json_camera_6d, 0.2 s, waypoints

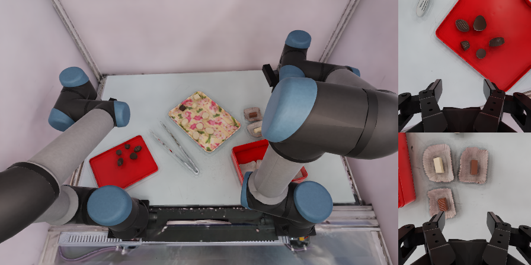R 331 -151 1020, 4 51 86, -19 -84 51, 60. L -375 -22 982, 4 52 86, -33 81 -48, 59. Camera 960, -4 -51 -86
{"right": {"position": [0.331, -0.151, 1.020], "rotation": [-0.980, 0.185, -0.067, -0.193, -0.837, 0.511], "gripper": 0.060}, "left": {"position": [-0.375, -0.022, 0.982], "rotation": [0.943, 0.265, -0.199, -0.330, 0.814, -0.477], "gripper": 0.059}}

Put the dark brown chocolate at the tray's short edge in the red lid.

{"right": {"position": [0.365, -0.166, 0.997], "rotation": [-0.980, 0.186, -0.066, -0.193, -0.838, 0.510], "gripper": 0.060}, "left": {"position": [-0.375, -0.022, 0.982], "rotation": [0.943, 0.265, -0.200, -0.330, 0.814, -0.478], "gripper": 0.060}}
